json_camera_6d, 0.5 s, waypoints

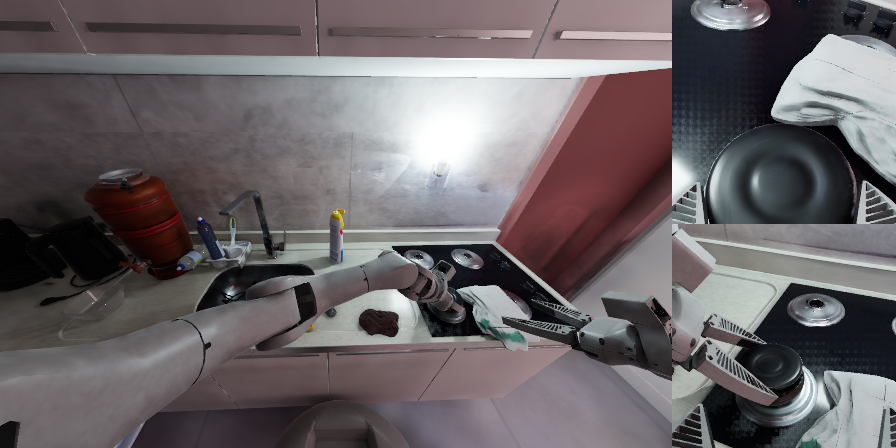R 502 238 506, -31 9 95, 93 -20 32, 118. L 400 273 688, 63 41 66, 54 38 -75, 104. Base. Camera 660, 0 -84 -54
{"right": {"position": [0.502, 0.238, 0.506], "rotation": [-0.218, -0.976, 0.020, 0.927, -0.201, 0.317], "gripper": 0.118}, "left": {"position": [0.400, 0.273, 0.688], "rotation": [0.560, -0.828, -0.011, 0.542, 0.377, -0.751], "gripper": 0.104}, "base": [0.000, 0.000, 0.000]}

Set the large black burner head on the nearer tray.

{"right": {"position": [0.501, 0.237, 0.506], "rotation": [-0.218, -0.976, 0.020, 0.927, -0.200, 0.317], "gripper": 0.120}, "left": {"position": [0.400, 0.283, 0.694], "rotation": [0.559, -0.829, -0.010, 0.544, 0.376, -0.750], "gripper": 0.094}, "base": [0.000, 0.000, 0.000]}
